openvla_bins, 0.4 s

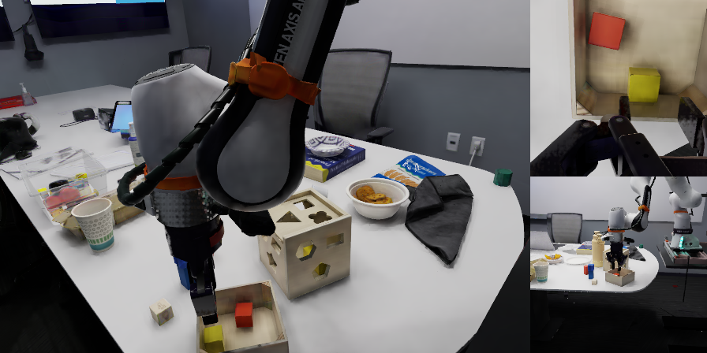R -85 197 513, 8 90 42, 20 40 -90, 42. Camera 481, -8 -90 -42

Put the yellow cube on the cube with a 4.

128 127 128 128 127 128 122
